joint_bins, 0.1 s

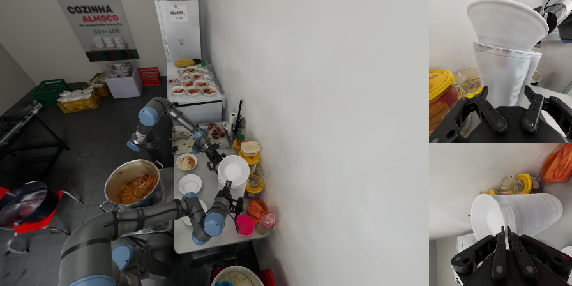R joints -72 -98 -112 -6 127 67, 585 -249 344, 42 77 -47, -25 -40 -88, 7. L joints -114 -125 -95 17 53 13, 589 -111 262, 43 -85 -32, -89 -45 1, 87. Camera 430 -664 1149, 11 67 -73, 99 -17 0

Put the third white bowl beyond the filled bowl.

128 130 129 125 128 128 20 128 128 128 128 128 128 254
